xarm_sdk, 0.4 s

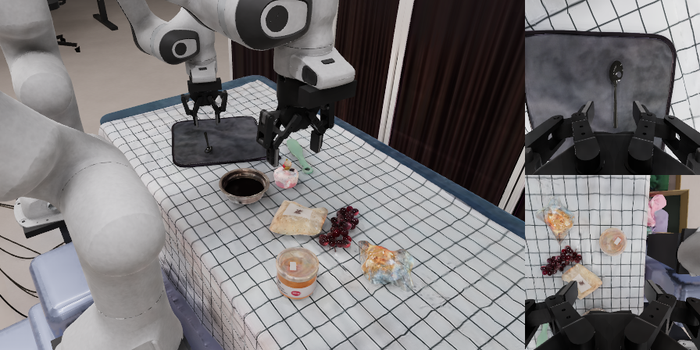R 326 -246 297, -3 -1 -100, -100 -1 3, 85. L 407 304 92, 1 0 -100, -94 35 -1, 51. Camera -56 -743 701, 43 69 -58, 84 -54 0
right.set_servo_cartesian([326.3, -246.2, 297.1, 178.0, -0.4, -89.2])
right.set_gripper_position(850)
left.set_servo_cartesian([406.8, 303.6, 92.1, -179.5, -0.1, -110.7])
left.set_gripper_position(512)

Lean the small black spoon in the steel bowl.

left.set_servo_cartesian([403.0, 304.3, 30.3, -180.1, 0.0, -110.1])
left.set_gripper_position(420)
